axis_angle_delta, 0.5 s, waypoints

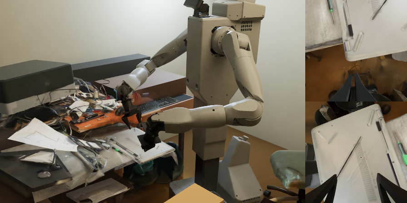R 517 68 125, -18 51 -84, 98 7 -16, 62. L 532 301 96, 7 -47 -88, -99 -14 0, 5. Camera 993 1710 896, -31 -89 -34, -94 33 0

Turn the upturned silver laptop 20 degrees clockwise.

right position: 8.5 -3.2 -3.3; rotation: -0.76 0.17 0.62 36.4; gripper: 6.2
left position: 0.0 0.0 0.0; rotation: 0.76 0.29 -0.58 0.1; gripper: 0.5
